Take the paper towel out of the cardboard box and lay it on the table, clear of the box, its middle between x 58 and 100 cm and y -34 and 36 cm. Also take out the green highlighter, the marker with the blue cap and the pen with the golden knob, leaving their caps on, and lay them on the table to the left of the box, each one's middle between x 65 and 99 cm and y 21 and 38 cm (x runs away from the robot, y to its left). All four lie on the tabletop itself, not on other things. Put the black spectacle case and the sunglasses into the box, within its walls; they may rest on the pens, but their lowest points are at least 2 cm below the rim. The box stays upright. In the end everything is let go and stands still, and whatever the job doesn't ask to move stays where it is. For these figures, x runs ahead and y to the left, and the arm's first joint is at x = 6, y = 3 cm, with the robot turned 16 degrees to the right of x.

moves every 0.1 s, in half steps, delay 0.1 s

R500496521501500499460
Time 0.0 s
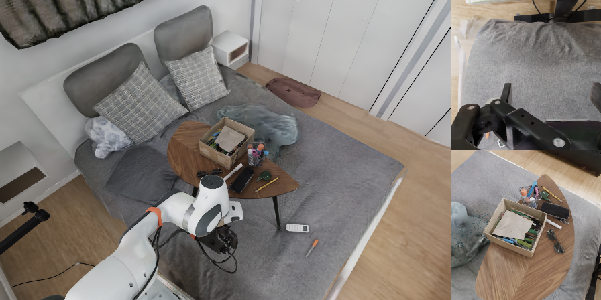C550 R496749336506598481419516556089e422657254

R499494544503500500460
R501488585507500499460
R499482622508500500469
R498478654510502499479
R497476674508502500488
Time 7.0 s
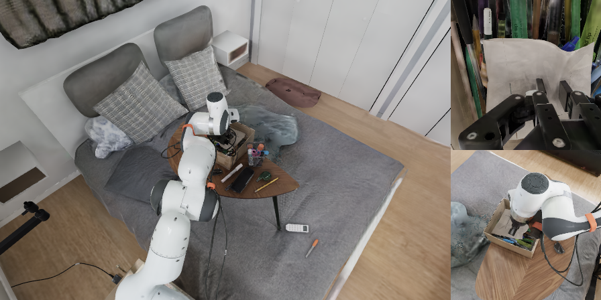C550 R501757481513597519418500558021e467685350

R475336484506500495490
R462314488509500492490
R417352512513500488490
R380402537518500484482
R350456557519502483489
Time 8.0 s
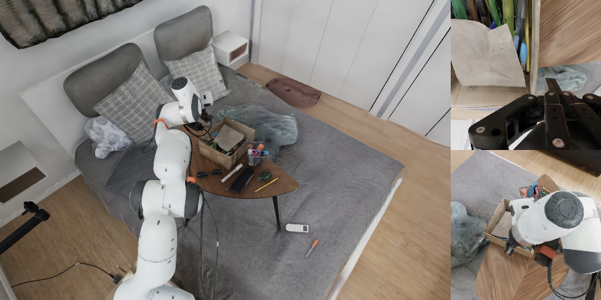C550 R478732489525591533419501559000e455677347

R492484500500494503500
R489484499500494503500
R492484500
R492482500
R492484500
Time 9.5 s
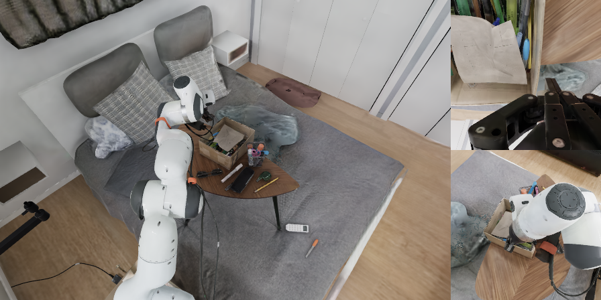C550 R479730489523591534418500557000e455677346

hold
hold
R522508491496502504540
R544514477488504508540
R574530460482506513540
R598542450478508517533
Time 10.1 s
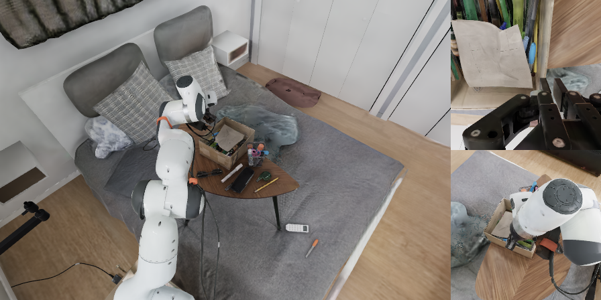C550 R482731486522593530419500558017e457677346

R592546456479508516524
R578546465482508516515
R542530484490504509506
R516518499496502504500
R498506507
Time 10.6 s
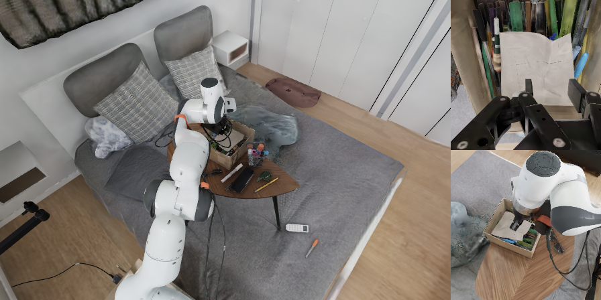C550 R498739477514598517422500562046e464681347

R493500507
R494498505
R498500504
R498502504
R500504503
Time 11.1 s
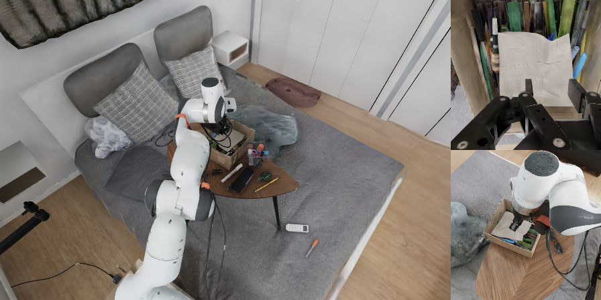C550 R497739478513598517421500562046e464682348

hold
hold
R504498502
R506498500
R504498499
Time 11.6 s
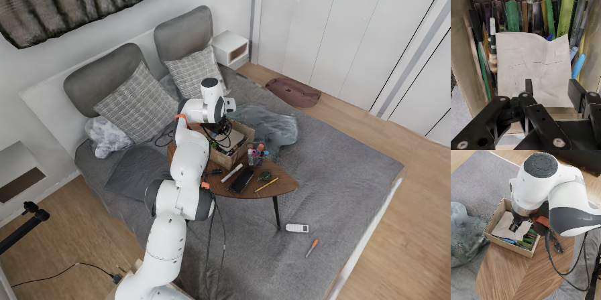C550 R497739478513598517421500562046e464682349

hold
hold
hold
hold
R503524503
R508548509
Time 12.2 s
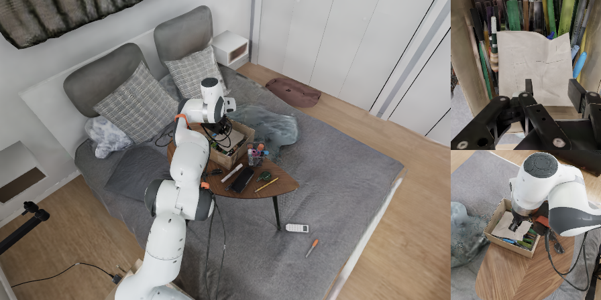C550 R497739478514598517422500562046e464683349

R512576513500498500500
R516594521
R516588521
R513574518
R512552513
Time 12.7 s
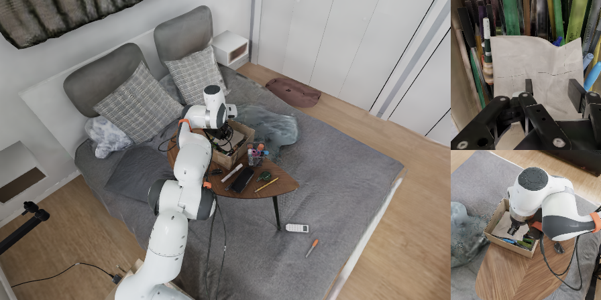C550 R499752480513598515422501562046e465687351

R509538510
R508522506
R507512505
R505506503
R505506503
